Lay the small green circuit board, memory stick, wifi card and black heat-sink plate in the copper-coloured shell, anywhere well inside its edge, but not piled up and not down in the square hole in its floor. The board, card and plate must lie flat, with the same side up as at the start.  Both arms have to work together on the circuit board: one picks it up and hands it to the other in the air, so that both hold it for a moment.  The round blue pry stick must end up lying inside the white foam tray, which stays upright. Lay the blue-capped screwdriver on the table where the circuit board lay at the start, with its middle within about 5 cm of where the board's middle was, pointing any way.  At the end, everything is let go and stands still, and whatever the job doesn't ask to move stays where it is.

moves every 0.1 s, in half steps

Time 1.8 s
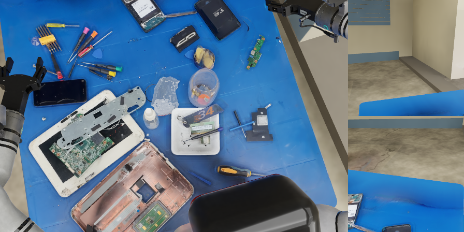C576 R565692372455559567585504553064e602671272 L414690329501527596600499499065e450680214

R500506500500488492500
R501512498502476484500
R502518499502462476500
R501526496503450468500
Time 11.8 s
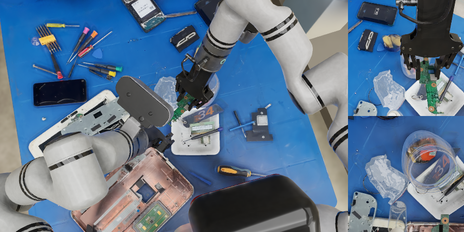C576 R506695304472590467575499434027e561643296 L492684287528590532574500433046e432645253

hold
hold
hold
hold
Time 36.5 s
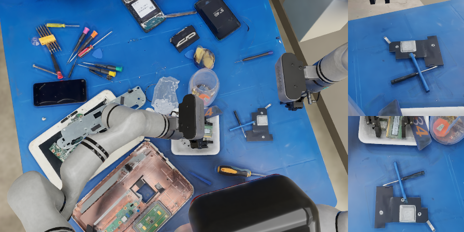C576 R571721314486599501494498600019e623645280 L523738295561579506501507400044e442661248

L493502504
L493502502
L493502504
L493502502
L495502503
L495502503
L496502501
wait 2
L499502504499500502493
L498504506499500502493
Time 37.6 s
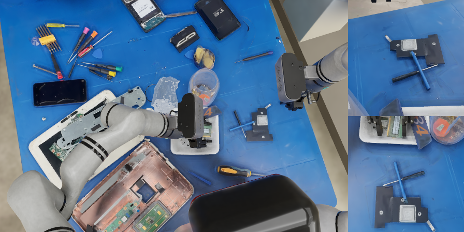C576 R571721314486599501494498600019e623645280 L523738295561579506501507400041e443661248

L500504508500500500490
L499504510502500501493
L500504508502500501483
L498502506502500501486
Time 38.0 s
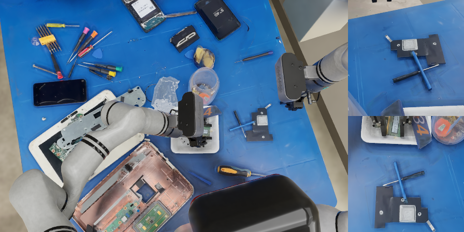C576 R571721314486599501494498600019e623645280 L523738295561579505500507400030e443661249

L498502506500498500490
L499502504499498502495
hold
hold
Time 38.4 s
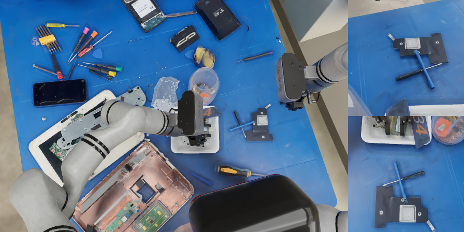C576 R571721314486599501494498600019e623645280 L523738296560580506501506400022e443661249

hold
hold
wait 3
L502498501
L502496499
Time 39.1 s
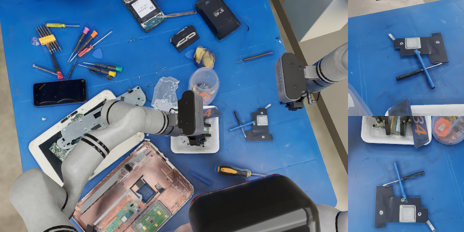C576 R571721314486599501494498600019e623645280 L522738297560580506501507400022e444661250

L504494501499504504516
L506490500495508509517
L510492501492510512511
L515492500490512514500
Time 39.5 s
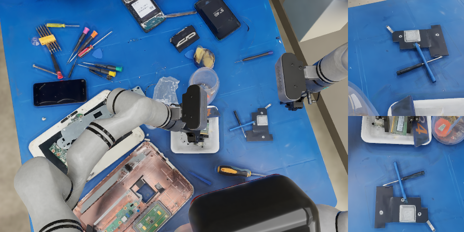C576 R571721314486599501494498600019e623645280 L521738298552585500496503400037e447657255

L519494499493510509500
L521492498497506503500
L516494496
L514494495
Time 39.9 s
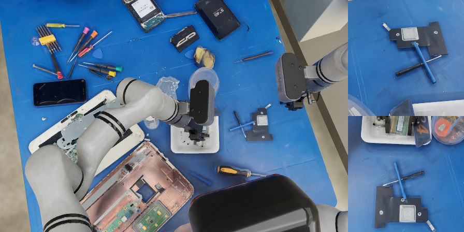C576 R571721314486599501494498600019e623645280 L522738298548587497493500400037e451654259

L514494495
L514494495
L514494495
L509496496
